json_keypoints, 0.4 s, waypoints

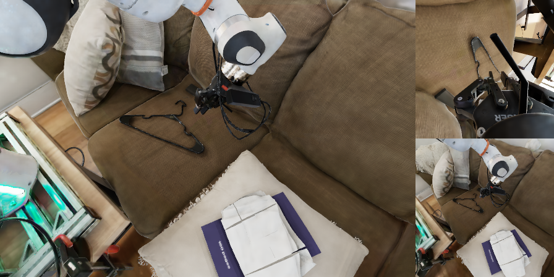R 505 -179 181, -54 42 -73, -70 26 66, 26. Camera 231 -527 741, 31 39 -86, 64 -76 -11
{"arm": {"points": [569.5, -229.8, 269.0, 521.5, -185.5, 165.7, 489.0, -173.3, 196.4]}}

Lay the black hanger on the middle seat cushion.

{"arm": {"points": [564.7, -228.9, 268.6, 516.3, -183.6, 165.9, 484.0, -172.0, 196.6]}}
